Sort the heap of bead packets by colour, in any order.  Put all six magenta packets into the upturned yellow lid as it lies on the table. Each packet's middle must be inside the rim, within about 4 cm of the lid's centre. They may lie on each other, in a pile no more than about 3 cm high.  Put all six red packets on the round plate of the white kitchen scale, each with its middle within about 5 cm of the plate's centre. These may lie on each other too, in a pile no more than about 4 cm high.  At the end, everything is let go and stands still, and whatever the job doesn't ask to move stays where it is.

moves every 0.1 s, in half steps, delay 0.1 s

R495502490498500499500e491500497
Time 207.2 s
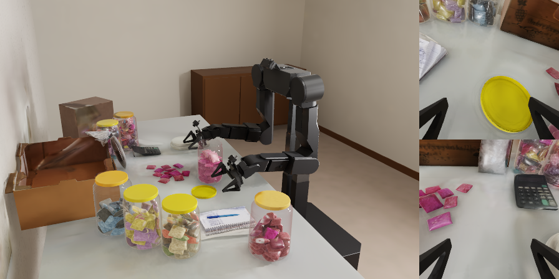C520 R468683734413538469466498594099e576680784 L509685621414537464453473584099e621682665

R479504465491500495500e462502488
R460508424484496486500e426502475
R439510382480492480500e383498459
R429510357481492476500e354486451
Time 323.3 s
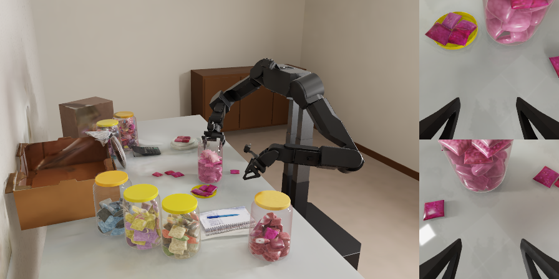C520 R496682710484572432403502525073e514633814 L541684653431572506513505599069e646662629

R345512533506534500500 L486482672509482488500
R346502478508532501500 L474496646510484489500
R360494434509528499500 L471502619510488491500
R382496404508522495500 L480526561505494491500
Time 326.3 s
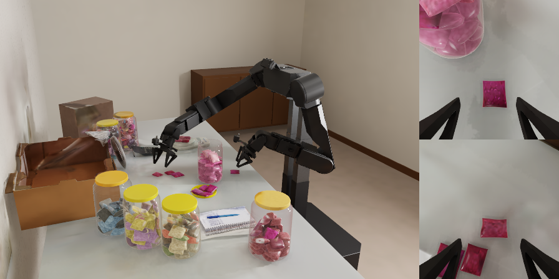C520 R440687676468584455419501559073e495631762 L535687680437577501502501600069e636678659

hold
R492514497500504500500 L495516507
R486528493500506500500 L491530512503498499500
R489538490503506499500 L495544515
R494536487 L495544513
R495530490 L497538509
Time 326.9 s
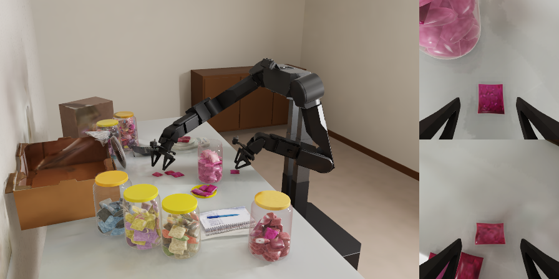C520 R438693675467583456421501561073e495631759 L533692682436577501501500600069e636679661

R494526493 L495532507
R496522494 L495528507
R497518490 L494526504
R499514491 L496520505
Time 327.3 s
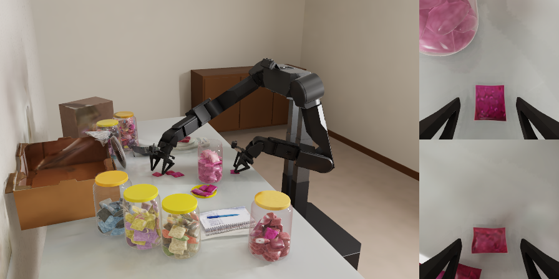C520 R436697674467584456421501562073e496632755 L532697682436577500501500600069e636679661

R499512491 L497516503
R498508493 L495512502
R500506494 L497512503
R501502492 L497510501
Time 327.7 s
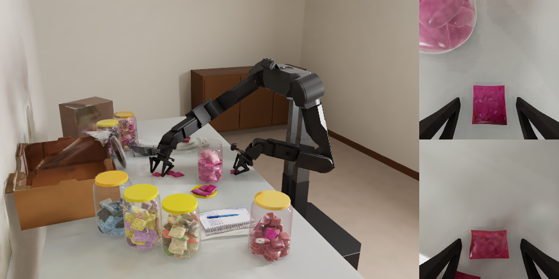C520 R436700674467584457422501562073e496632753 L532699683437577501501500600069e636679661

R503502492 L497508501
R502502494 L497506501
R502502494 L497504501
R502504494 L497506501
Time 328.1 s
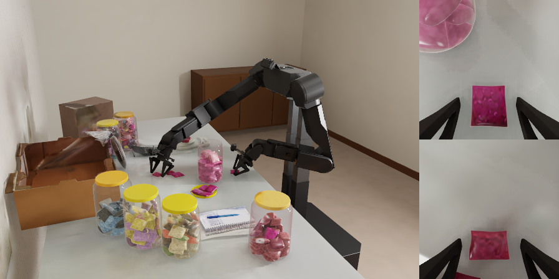C520 R436700674467584456421501562073e496632753 L532700683437577501501500600069e636679661

R502508494 L497508501
R500500500 L500500500
R500500500 L500500500
hold
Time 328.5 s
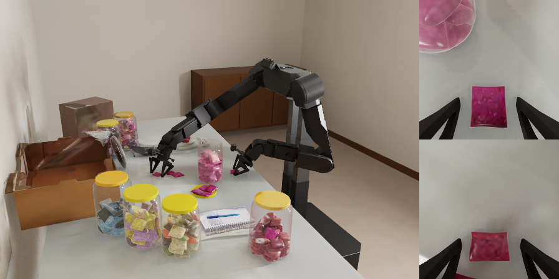C520 R436700674466583456421501562073e496632753 L532700683437577501501500600069e636679661

hold
hold
L500502500499500502500
R500502500 L500504500
R501504498 L502506501
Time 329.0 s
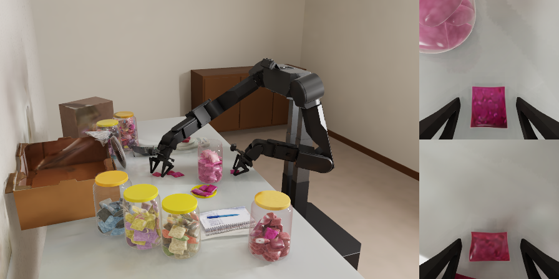C520 R436700674466583456421501562073e496632753 L531700683436577501501500600069e636679661

R500504500 L502506501
R500506500 L502506501
R500508500 L504508501
R500508500500500500492 L504508499498500499492
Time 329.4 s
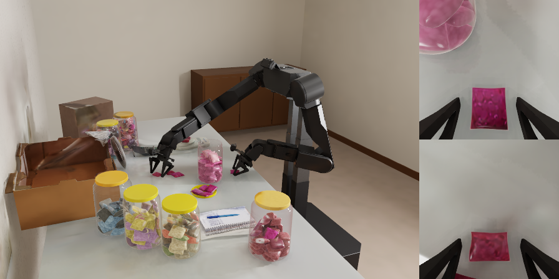C520 R436700674467584456421501562072e496632752 L531700682435576500500500600068e636679661

R502508501500500500492 L504508501498500499492
R504508499500500500485 L506508502499502497485
R508506496498500499485 L505508504499502497485
R508506496498498499485 L504508501498502499485
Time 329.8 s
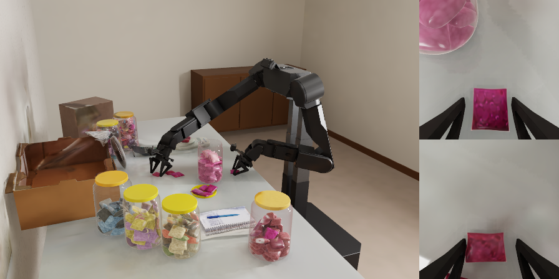C520 R435700674465583457422500563053e496631752 L531700682435576500499500600048e636679661

R510508495498498499485 L506506502498502499485
R508508496501500498485 L506506502499502497485
R507508498501500498485 L504504499499500497485
R510506497501498498485 L504504499499500497485
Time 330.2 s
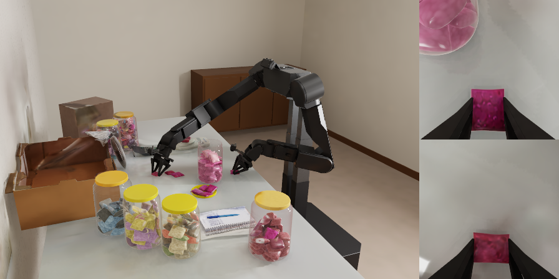C520 R435700674465583456422500563038e496631752 L531700682435576500500500600033e636679661

R510506497501498498485 L504504499499500497485
R508506496501498498492 L506506500499502497492
R507508498501498498492 L506506500499502497492
R508506496501498498492 L504504499499500497492
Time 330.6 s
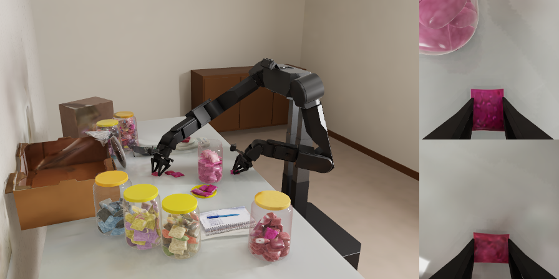C520 R435700674465583456422500562038e496631752 L531700682435576500500500600033e636679661

R510506497 L504504499
R510506497 L504504501
R508506496 L504504501
R507508498 L504504501
R508506496 L504504501
R508506496 L504504501
R508506496 L504504501
R508506496 L504504501
R508506496 L504504501
R508506496 L504504501
R508506496 L504504501
R508506496 L504504501
R508470496 L504474501
R508434496 L504444501
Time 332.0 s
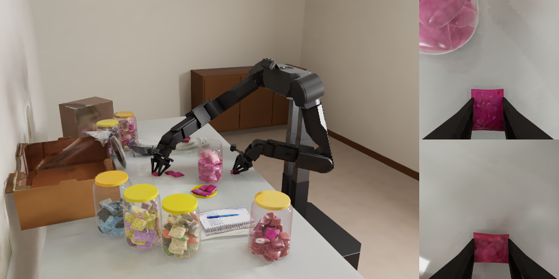C520 R438699673468585459421500561038e496632756 L533699682440580500500500600033e635679659

R504402536495510502490 L494410475500506506490
R490380586493524506490 L487382448502510513490
R497402631493532508490 L485400396498514516490
R512426636493536508490 L487430355494514517490
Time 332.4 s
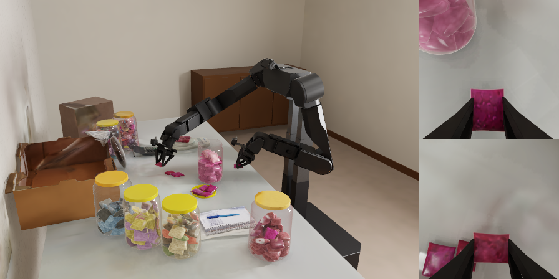C520 R440686691461586466434500575038e498633773 L534687673440579510511495599033e635675646

R528446634493534506490 L494462336488516510490
R523446636495534509490 L489468345492518510490
R514442643495538509490 L455472354491518507490
R512442647495538509490 L432482360490520503490
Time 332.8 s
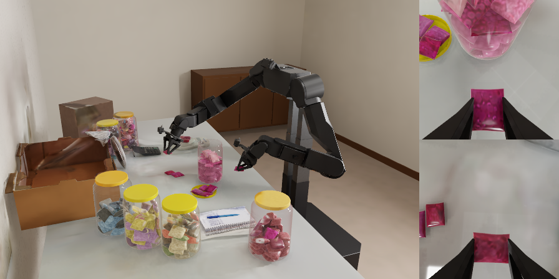C520 R446683715455586476453501589038e503635793 L534684651441579518526497597033e633665623

R514446648497538509490 L389478396495520507490
R516446649499538508490 L373482417494518504490
R516446649499540508490 L365488457499518504490
R513444650498540510490 L368496484499518502490
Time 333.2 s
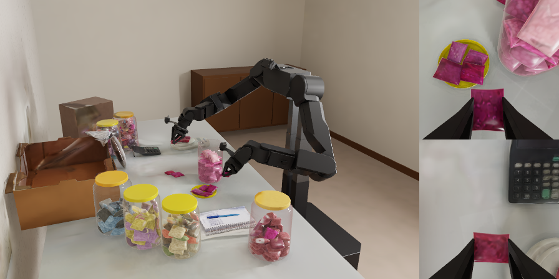C520 R452679743450586489480500598038e513634812 L511680634442578524540502592033e615657608

R513452645499538508490 L385506501504516501490
R513458639499536508490 L397508507506516502490
R509470614499530508490 L428522504504510499490
R506478596500524506490 L448530502503506499490
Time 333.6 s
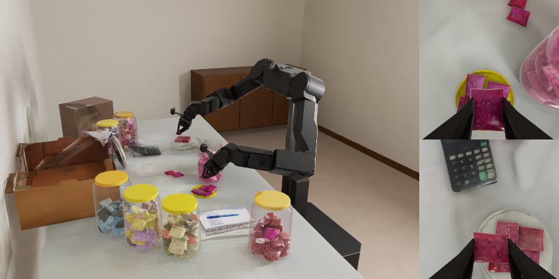C520 R457676769447585502503499600038e522630825 L493682632445578530549501587033e597655606

R498498559498516506490 L472534511
R491510537500510506490 L485538512
R489518519499506504490 L491528514
R487516512499506504490 L493522514
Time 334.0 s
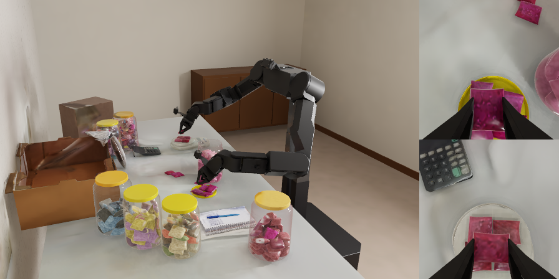C520 R458681776447585505509499600038e527631829 L490690631445578531549500587033e593654607

R485510505499506504490 L494516517
R486506503498504506490 L496516518
R485500507498504506490 L496514518
R486500508 L496512518
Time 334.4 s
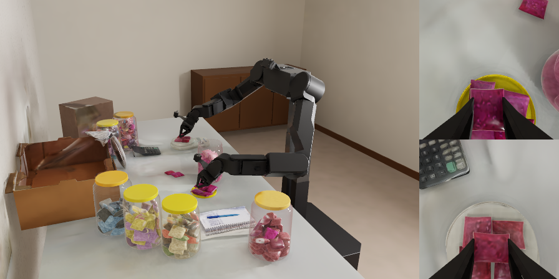C520 R459686776447585506509499600038e528634828 L490693631445578531549500587033e593655608

R483494505 L496508518
R483490505498504506490 L495506519
R485488505 L493502519
R487486506 L493500519
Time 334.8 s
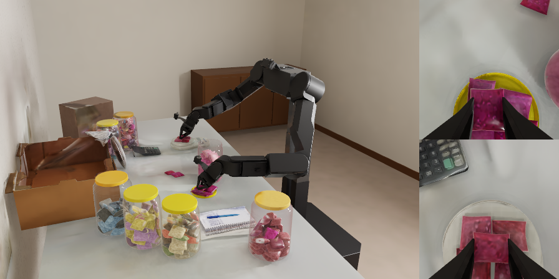C520 R458687776447584506509499600038e529635828 L490695631446578531549500587033e593655608

R487486506 L494498517
R487486506 L494496517
R487486506 L493496519
R488486504 L495494515
